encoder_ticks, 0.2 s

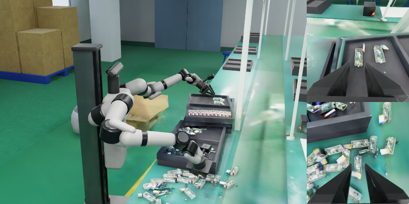R joints -34 82 -32 -118 29 31 -57, 489 -267 53, 17 44 -88, 93 -36 0, 34. L joints -18 59 26 -79 24 45 -53, 571 601 150, 80 -10 -59, -12 -99 0, 34. Torso joints 360. Base. Camera 433 -1568 875, -12 93 -34, 99 13 0
1657,2976,1686,706,2383,2399,1401,34,1845,2720,2346,1152,2319,2563,1441,34,360,0,0,2048

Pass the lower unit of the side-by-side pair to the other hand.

1658,2976,1686,706,2383,2399,1403,34,1842,2727,2349,1148,2321,2570,1438,35,360,0,0,2048
